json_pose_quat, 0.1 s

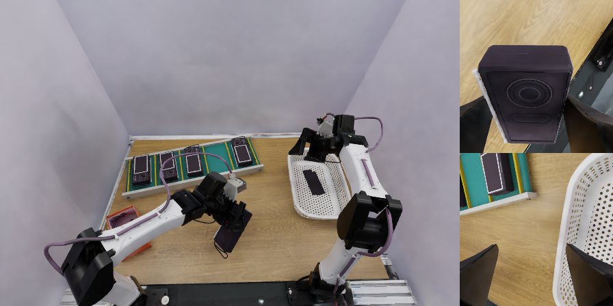R 450 -312 211, 61 42 -68, 1 -85 -52, 81. L 214 -38 149, 11 -70 -71, -71 -55 43, 76. Camera -66 -8 887, 62 -3 -78, -5 -100 -1
{"right": {"position": [0.450, -0.312, 0.211], "rotation": [0.258, -0.912, 0.084, -0.309], "gripper": 0.081}, "left": {"position": [0.214, -0.038, 0.149], "rotation": [0.329, 0.859, -0.342, 0.193], "gripper": 0.076}}

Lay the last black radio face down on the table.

{"right": {"position": [0.443, -0.398, 0.153], "rotation": [0.083, -0.978, 0.012, -0.191], "gripper": 0.080}, "left": {"position": [0.188, -0.024, 0.116], "rotation": [0.197, 0.804, -0.543, 0.145], "gripper": 0.060}}
